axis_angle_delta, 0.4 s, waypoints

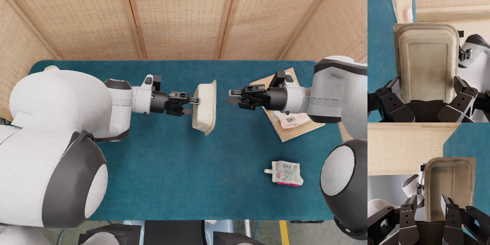R 524 -161 228, 2 100 -7, -2 -7 -100, 40. L 501 -40 179, 0 -99 -15, 0 -15 99, 85. Camera 179 -18 864, 36 2 -93, 7 -100 1

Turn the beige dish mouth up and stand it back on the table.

right position: 0.7 -0.1 -0.1; rotation: 0.74 -0.63 0.23 2.2; gripper: 4.0
left position: 0.3 0.0 0.0; rotation: -0.68 -0.02 -0.74 1.1; gripper: 8.5
